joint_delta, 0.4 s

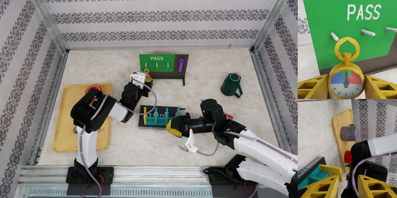R joints 41 54 28 -4 -43 -104, 144 -36 188, 5 93 -36, 14 35 92, 21. L joints -31 115 43 63 -9 -4, 444 70 111, 92 -36 -15, -36 -93 3, 39. Camera -185 17 963, 51 3 -86, 1 -100 -3

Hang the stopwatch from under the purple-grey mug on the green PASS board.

R500500500500500500501 L506506509496509503488
